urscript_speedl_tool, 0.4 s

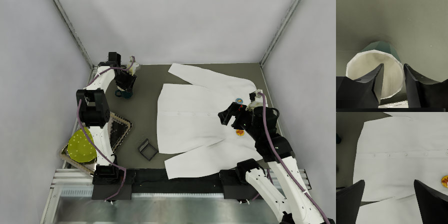R 244 704 389, -24 44 87, 92 39 6, 87. L -254 849 657, 30 88 36, 76 0 -65, 35. Camera 949, -3 86 50, 100 3 0

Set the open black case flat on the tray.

speedl(in_tool([0.000, 0.000, 0.000, 0.00, 0.00, 0.00]), a=5) # right
rq_move(0) # right
speedl(in_tool([0.031, 0.007, -0.106, -0.02, -0.02, 0.06]), a=5) # left
rq_move(150) # left
